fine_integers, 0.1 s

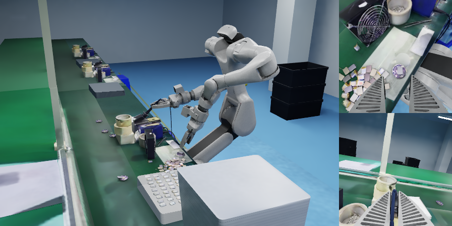R 391 -189 196, 99 -4 -16, -1 -98 18, 15. L 321 160 82, 24 -32 -92, -82 -58 -1, 59. Camera 973 1684 865, -32 -88 -34, -94 35 0
39056,-18950,19603,22891,1573,19323,1496,32114,16006,8224,25859,-13423,5530,5931

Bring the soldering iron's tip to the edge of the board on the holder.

37993,-18825,19745,22879,1544,19303,4435,32763,14023,5029,25822,-13517,5243,6024
